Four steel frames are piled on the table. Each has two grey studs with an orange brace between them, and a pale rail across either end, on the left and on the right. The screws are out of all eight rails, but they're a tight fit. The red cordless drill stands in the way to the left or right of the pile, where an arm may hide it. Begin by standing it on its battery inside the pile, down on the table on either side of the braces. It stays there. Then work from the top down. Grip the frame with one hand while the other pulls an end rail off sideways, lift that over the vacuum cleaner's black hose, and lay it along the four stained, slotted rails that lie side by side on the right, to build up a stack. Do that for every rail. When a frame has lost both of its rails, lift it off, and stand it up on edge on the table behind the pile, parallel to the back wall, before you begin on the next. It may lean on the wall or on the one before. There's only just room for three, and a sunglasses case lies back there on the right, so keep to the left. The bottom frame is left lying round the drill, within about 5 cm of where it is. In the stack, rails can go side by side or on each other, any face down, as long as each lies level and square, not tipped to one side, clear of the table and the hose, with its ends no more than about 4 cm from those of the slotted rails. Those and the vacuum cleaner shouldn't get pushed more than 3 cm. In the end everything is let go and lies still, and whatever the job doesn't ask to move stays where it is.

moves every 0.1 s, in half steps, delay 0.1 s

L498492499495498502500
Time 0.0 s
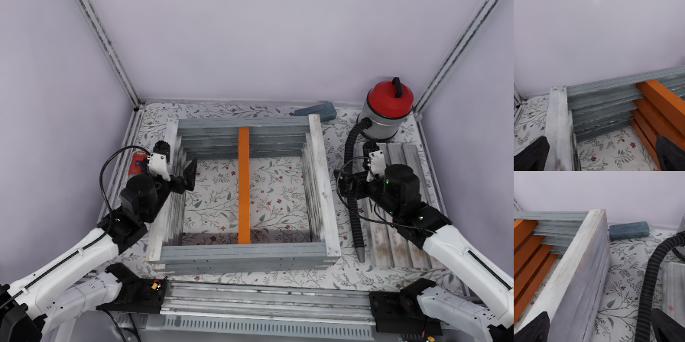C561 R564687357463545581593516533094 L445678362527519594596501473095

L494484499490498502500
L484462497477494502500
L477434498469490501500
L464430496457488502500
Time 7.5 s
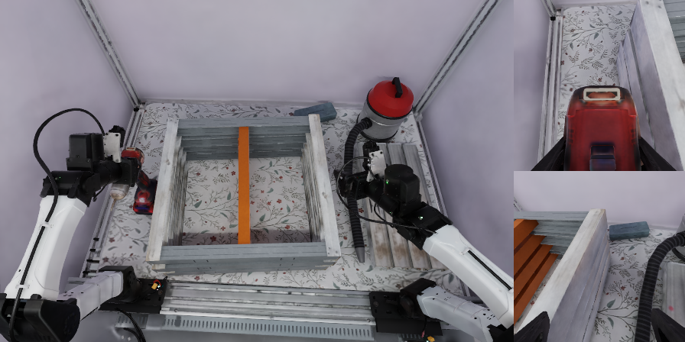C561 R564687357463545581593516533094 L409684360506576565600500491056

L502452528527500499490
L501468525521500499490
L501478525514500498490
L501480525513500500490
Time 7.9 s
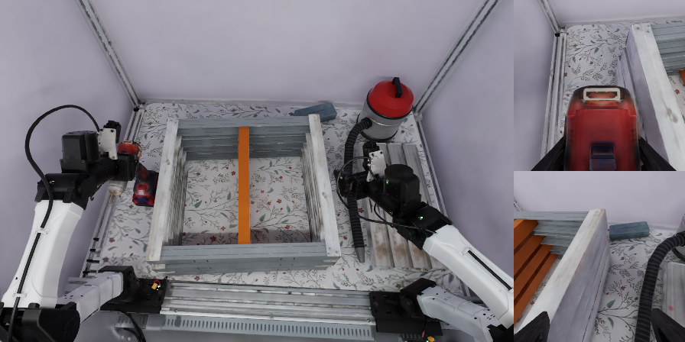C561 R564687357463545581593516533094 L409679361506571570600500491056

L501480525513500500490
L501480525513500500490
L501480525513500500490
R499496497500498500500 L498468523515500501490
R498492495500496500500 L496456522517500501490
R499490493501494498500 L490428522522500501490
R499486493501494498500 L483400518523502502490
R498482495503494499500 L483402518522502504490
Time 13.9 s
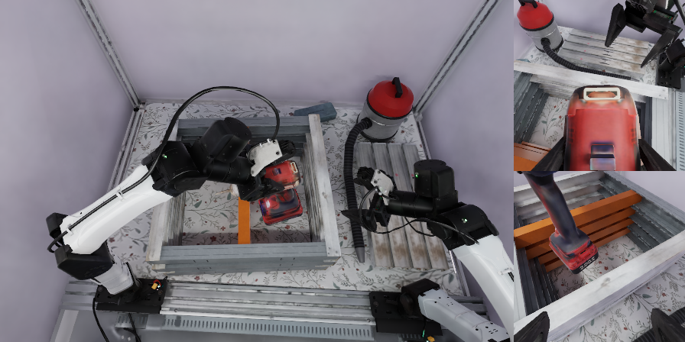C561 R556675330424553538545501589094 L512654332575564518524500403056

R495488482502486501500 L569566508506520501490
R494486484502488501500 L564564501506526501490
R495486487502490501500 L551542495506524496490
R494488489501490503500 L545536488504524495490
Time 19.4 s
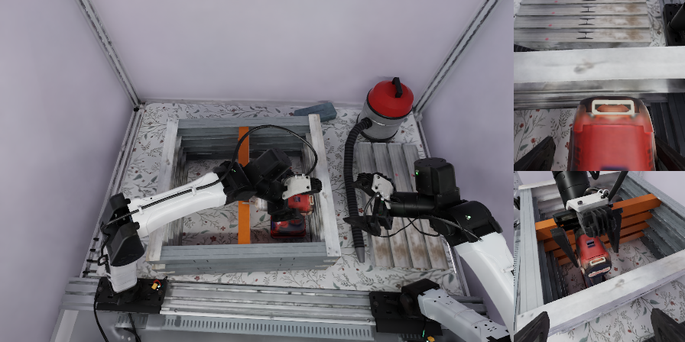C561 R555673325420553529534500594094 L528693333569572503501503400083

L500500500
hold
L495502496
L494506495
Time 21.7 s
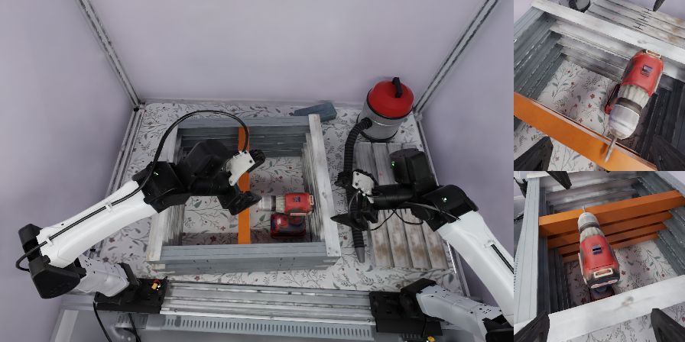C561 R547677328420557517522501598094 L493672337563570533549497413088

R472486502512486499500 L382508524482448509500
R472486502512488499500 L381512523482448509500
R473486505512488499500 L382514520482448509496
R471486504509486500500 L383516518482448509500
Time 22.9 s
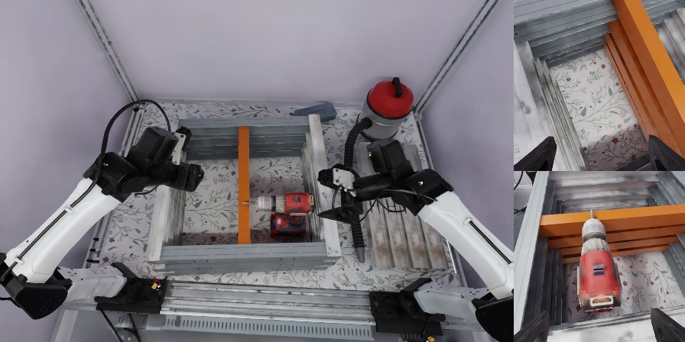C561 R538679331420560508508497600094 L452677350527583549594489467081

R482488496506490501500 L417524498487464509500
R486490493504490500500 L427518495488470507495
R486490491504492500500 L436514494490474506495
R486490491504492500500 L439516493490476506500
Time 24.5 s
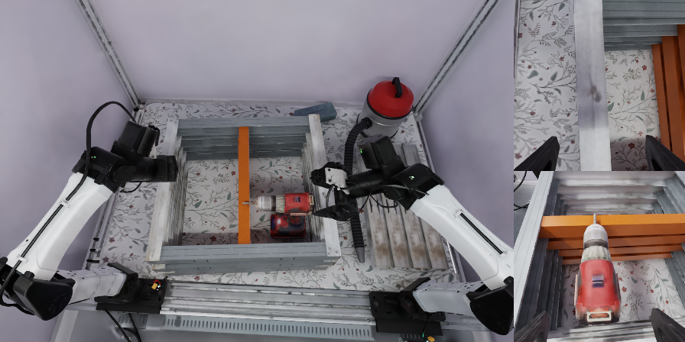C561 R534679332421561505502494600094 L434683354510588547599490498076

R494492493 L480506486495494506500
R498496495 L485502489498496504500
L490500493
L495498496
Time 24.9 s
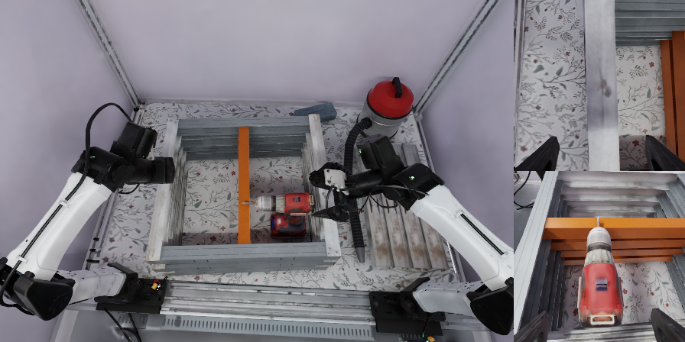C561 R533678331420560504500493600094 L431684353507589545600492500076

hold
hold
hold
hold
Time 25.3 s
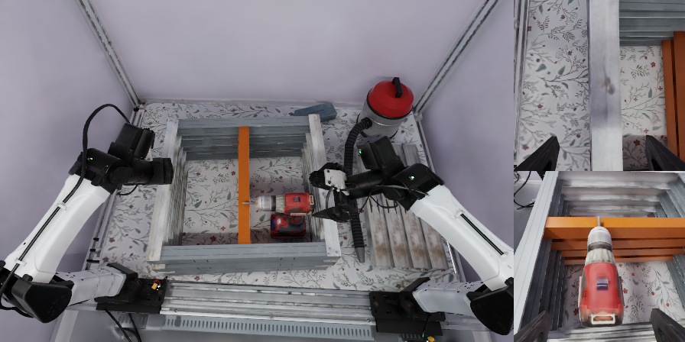C561 R534678331421561504500494600094 L431684352506589546600493501076

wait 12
R490512502499502497500
R481522502
R467540504495502496500
R458558509493504492500
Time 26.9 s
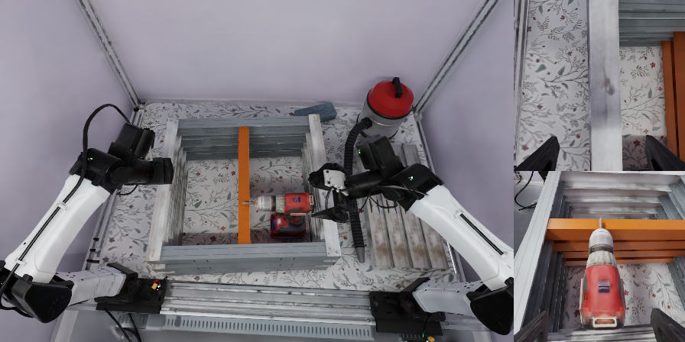C561 R532678330420560503499493600094 L431684353506589546600492501076

R456576513489506490500
R459586516490508489500
R466576517492510489500
R470566517495510491500
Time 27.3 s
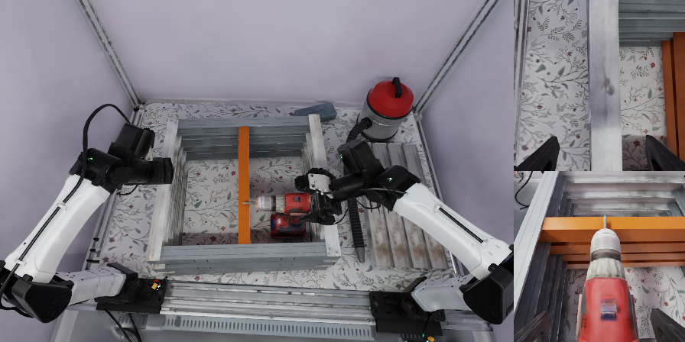C561 R525686330421562499497498600094 L431684353506588546600492501076

R480546515499510493500
R490534511501510494500
R498526510501508494460
R501524507499508493460
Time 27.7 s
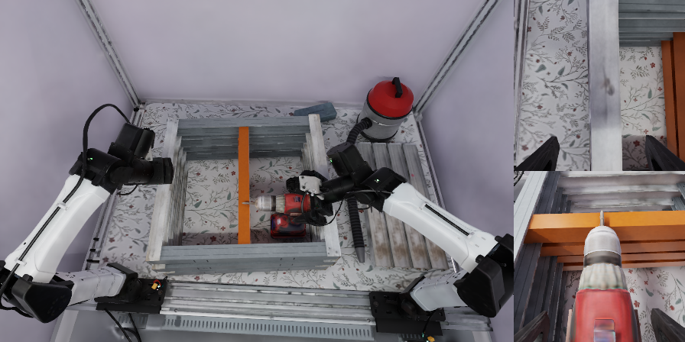C561 R522690331422562499498499600087 L431684353506588546600492501076

R504524506499506493460
R503524504499506493480
R503524504499506493481
R503524504499506493481
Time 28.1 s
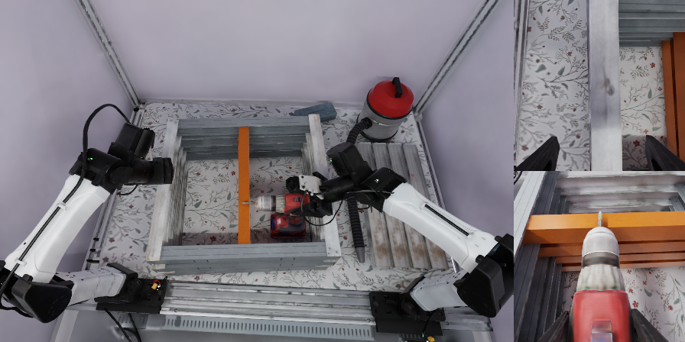C561 R522690332422562499499499600056 L431684353506588546600492501076

R495502506504504502490
R487478509509500509490
R481458511515498516490
R474438512520496523490
R473436511517498519490
R473434510514500513490
R468428516508510506490
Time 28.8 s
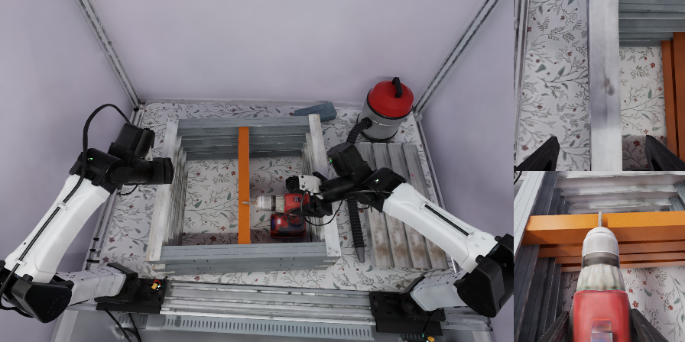C561 R522690332422562500499499600056 L431684353506588546600492501076

R464422521503522499490
R466418535503536504490
R474416545505548509490
R479414554508556515490
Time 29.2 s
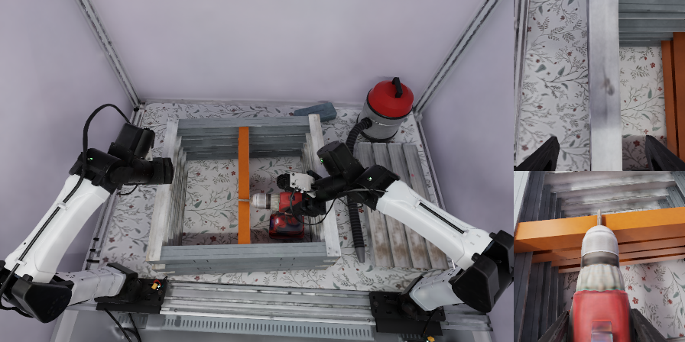C561 R518689333427568504508502600056 L431684353506588546600492501076

R479410563513562519490
R480408570517566521490
R480406579520568523490
R483406587525572523490
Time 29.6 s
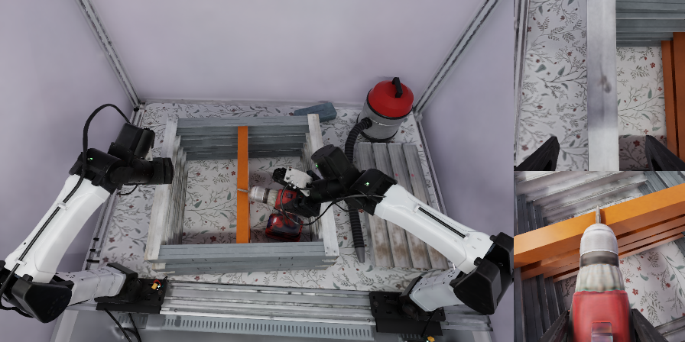C561 R517689334432572516529507595056 L431684353506588546600492501076

R486404595529574523490
R489406603532578522490
R492406611533580520490
R497406618535584519490
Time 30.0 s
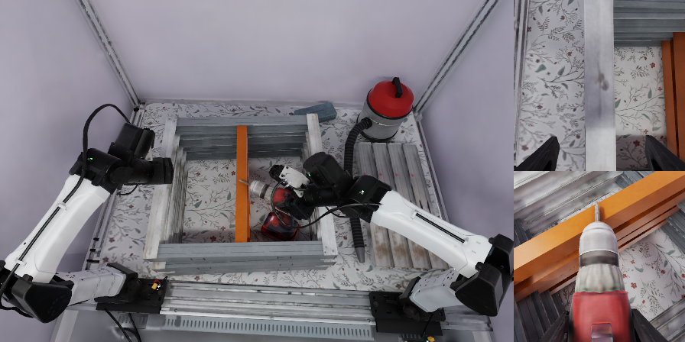C561 R515689335439574528549508587056 L431684353506588546600492501076

R500406613535572519490
R508408610536572517490
R513408608534574516490
R517410610536580513490
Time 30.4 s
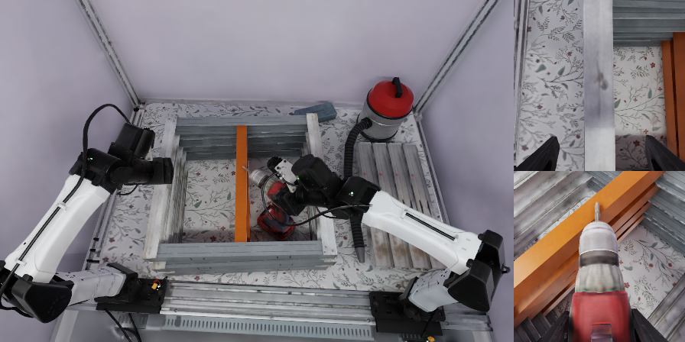C561 R513689340448575541568507573056 L431684353506588546600492501076

R521412610534586512490
R529414607535588510490
R535418600533586509490
R541420597535582505490
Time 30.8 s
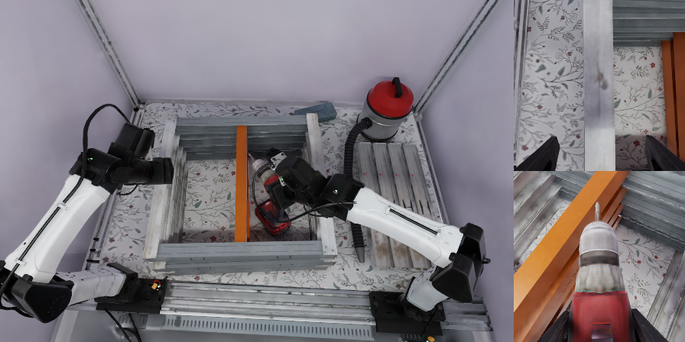C561 R511689345461576552584507554056 L431684353506588546600492501076

R547422593536572504490
R550424590536570499490
R556428588537568497490
R556430584537562493490
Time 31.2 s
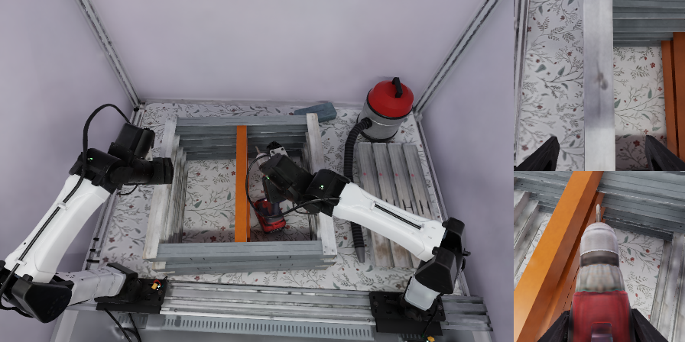C561 R510688349472577558594508534056 L431684353506589546600492501076

R560430579537558491490
R564432576538556489490
R563434572538548489490
R563434567539540487490
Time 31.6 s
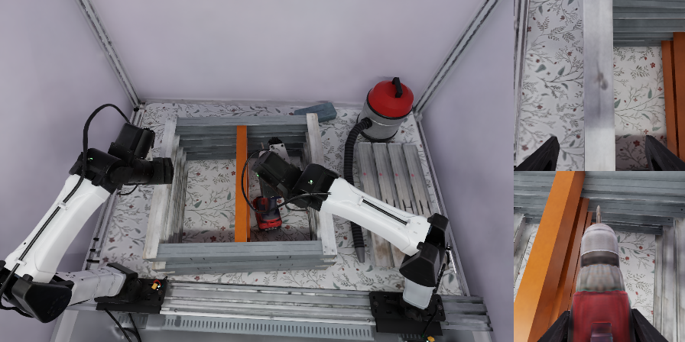C561 R509688352481578560598509520056 L431684353506589546600492501076

R565434564539534487490
R563434563540530486490
R561434562538528485490
R561434562538528485490
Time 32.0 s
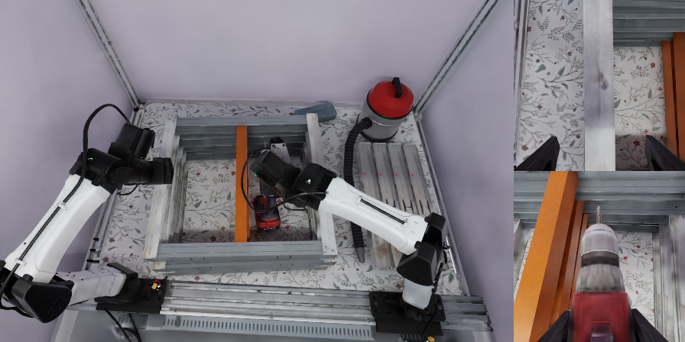C561 R510688352483578561598510516056 L431684353506589546600492501076

R560434561538528485490
R557434558537526487490
R550436550534522489490
R534434536531516495490
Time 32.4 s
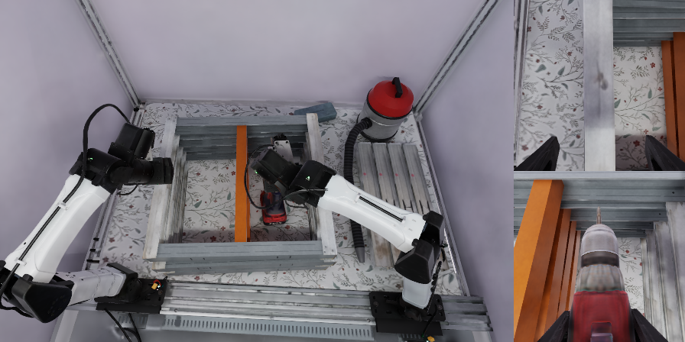C561 R514688356491576564599503510056 L431684353506589546600492501076

R514438522529510500490
R489436510526504510490
R476438509523502517490
R471444504519500520490
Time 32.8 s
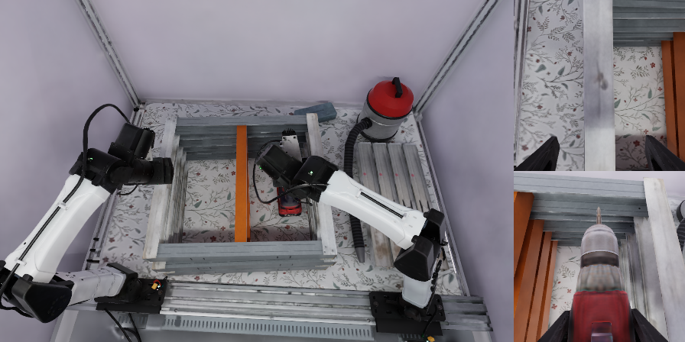C561 R521687360502573568600492505056 L431684353506589546600492501076

R475448501516500518490
R483456503512502517490
R496464505509504513490
R506474505507504508490
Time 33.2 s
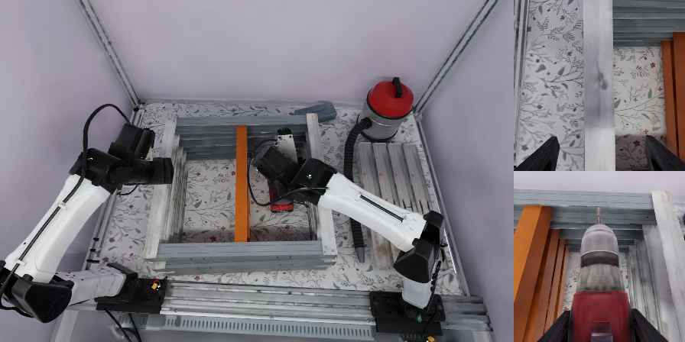C561 R517684360497569572600497507056 L431684353506589546600492501076

R511480505505504504490
R512486503
R509490500
R504498500
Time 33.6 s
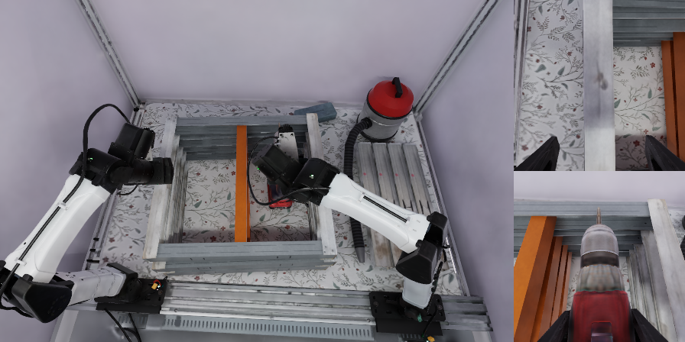C561 R517681360496567574600500505056 L431684353506589546600492501076

R502506501
R500512500
R500512500
R500512500
R499522502
R499530502
R497546501499502497490
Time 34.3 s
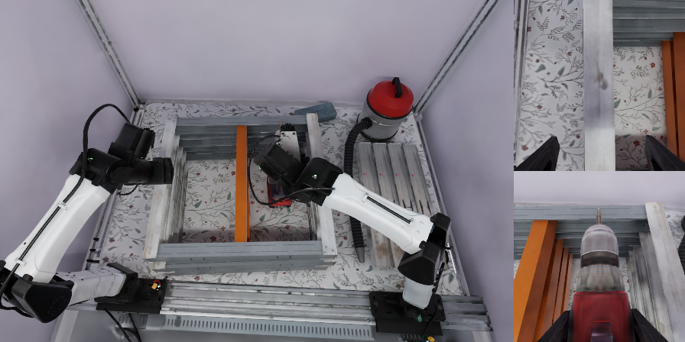C561 R517679360496567575600501505056 L431684353506589546600492501076

R497556501
R497556501
R497548501
R496538503
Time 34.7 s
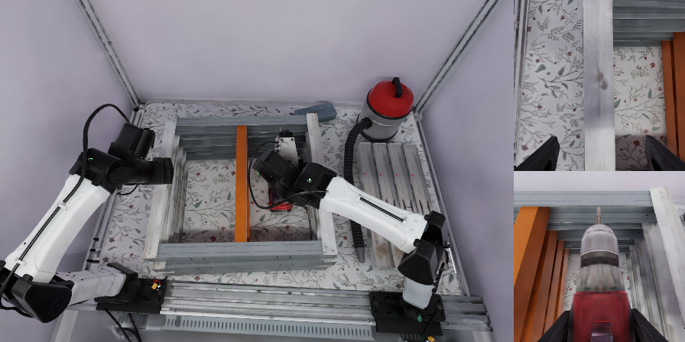C561 R517687360498568573600499504056 L431684353506589546600492501076

R495528502505500503490
R497532496500500500490
R502544492494498495490
R502558486487496490490
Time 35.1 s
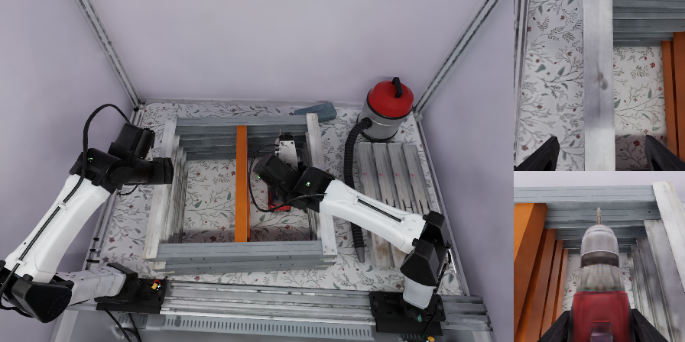C561 R517690361497566575600500504056 L431684353506589546600492501076

R504570482483496485490
R504570482483496485530
R504568482483496485530
R505572480481494484525
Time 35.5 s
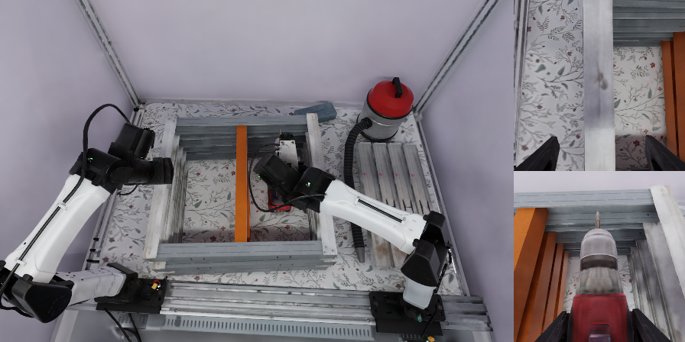C561 R517686362497562578600503502072 L431684353506589546600492501076

R503616466465488475500
R501662461453484464500
R497688459447482457500
R498690457445482457500
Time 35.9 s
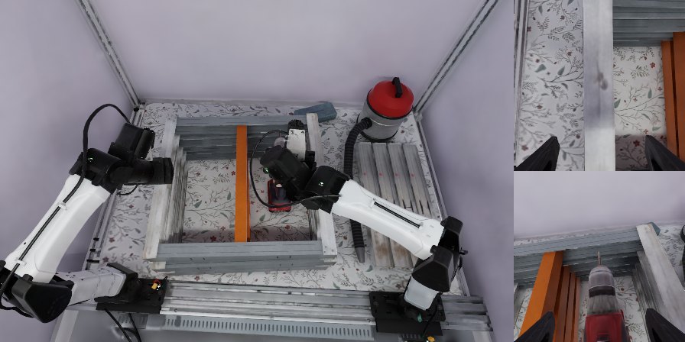C561 R518674364494552585599513499084 L431684353506589546600492501076

R497682459446482459500
R498656462451484464500
R501602461462486478500
R504544460472488489500
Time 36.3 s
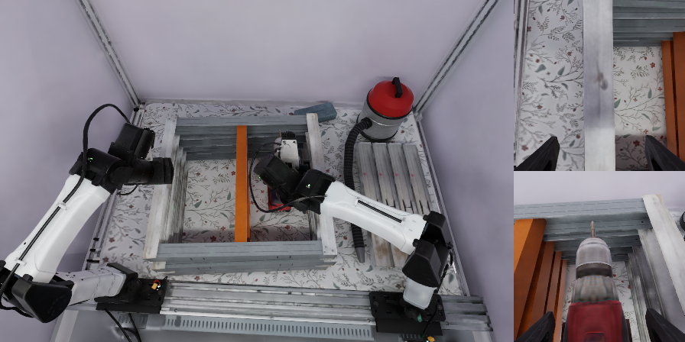C561 R518690362500562578600500500084 L431684353506589546600492501076

R510480456487492500500
R510434451496494509500
R511398443503494517500
R512368442507496523500
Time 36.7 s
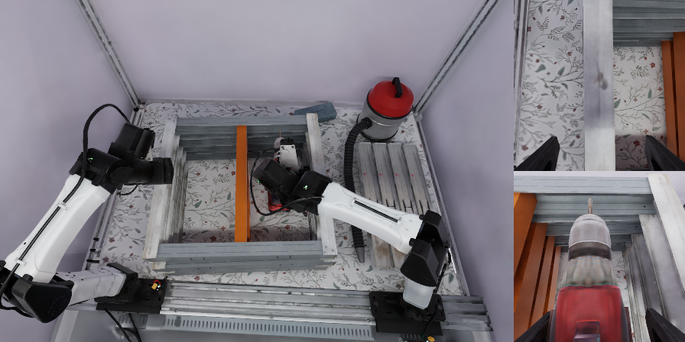C561 R519692359500566575600497502084 L431684353506589546600492501076

R505370427508498526500
R501384414506500525500
R486430403500500520491
R476466400493500514491
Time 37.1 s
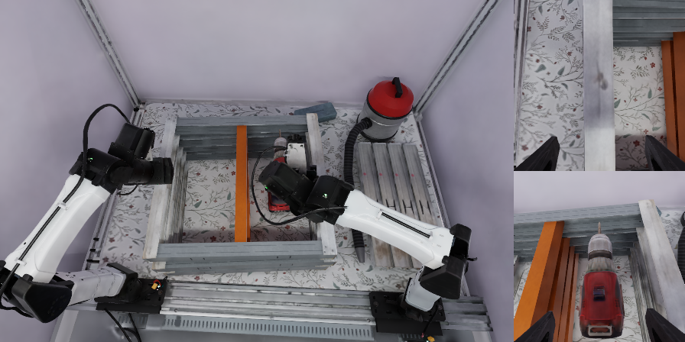C561 R518675350491561579599510504083 L431684353506589546600492501076

R476486414491504514494
R464502436490504513495
R449516458490506513495
R441526475489504510500
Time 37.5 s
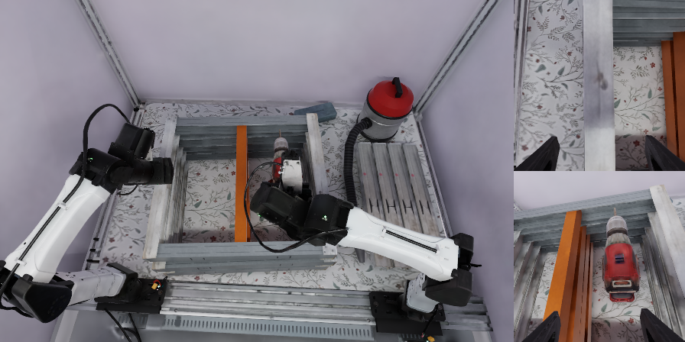C561 R511672338485561578598518505073 L431684353506589546600492501076

R436540499489502508500
R437542517490500506500
R439532527491500509500
R438522533490498511500
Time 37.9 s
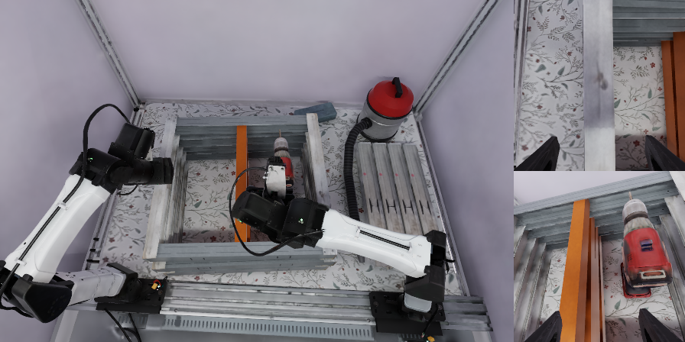C561 R502679338484562577598521503072 L431684353506589546600492501076

R448518535490498511500
R459516536491498509500
R466514530490496506500
R468514520491494505500
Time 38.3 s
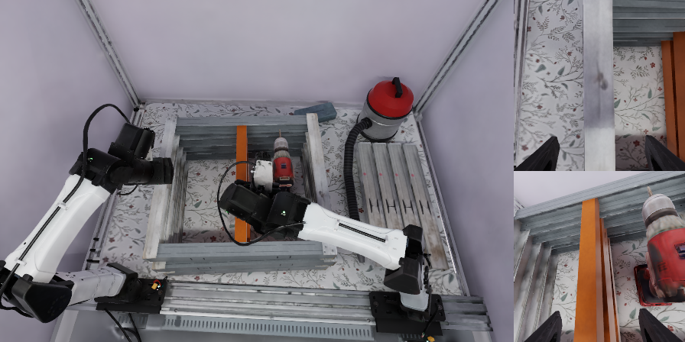C561 R495682344483562577597525501072 L431684353506589546600492501076

R474510512489492504500
R479508508490492502500
R481506509491492500500
R481506511493492501500
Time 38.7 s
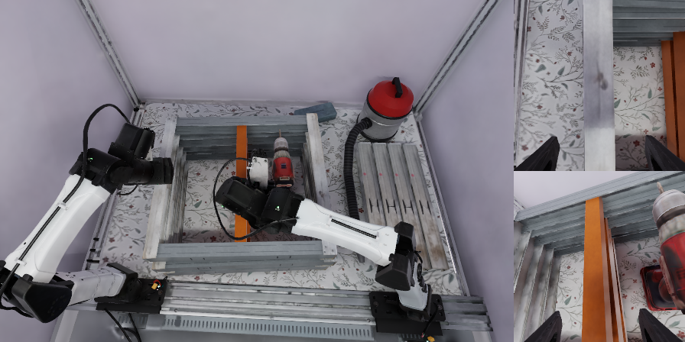C561 R492683346482562577596527500072 L431684353506589546600492501076

R483512512492492498500
R483514512492492498500
R484512510492492498500
R487508505491492500500
